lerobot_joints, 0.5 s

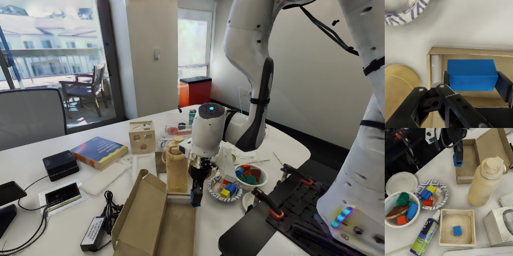R joints 13 34 5 -139 -84 175 53, 370 209 115, 11 1 -99, -73 68 -8, 60. Camera 22 541 631, 67 -59 -46, -65 -76 2
{"j1.pos": 12.6, "j2.pos": 33.8, "j3.pos": 5.3, "j4.pos": -139.0, "j5.pos": -84.4, "j6.pos": 175.3, "j7.pos": 53.1, "grip.pos": 69}

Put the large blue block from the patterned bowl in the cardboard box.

{"j1.pos": 12.4, "j2.pos": 35.4, "j3.pos": 16.5, "j4.pos": -136.8, "j5.pos": -63.0, "j6.pos": 166.9, "j7.pos": 40.6, "grip.pos": 24}
